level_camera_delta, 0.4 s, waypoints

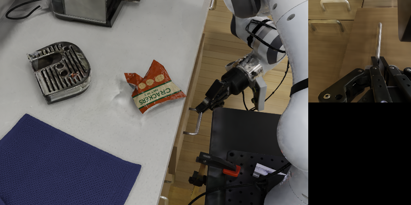R 139 899 709, -77 22 -60, -16 -98 -15, 9. Camera 968, 0 77 63, 100 0 0

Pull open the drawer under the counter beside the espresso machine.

R556502483498497499491
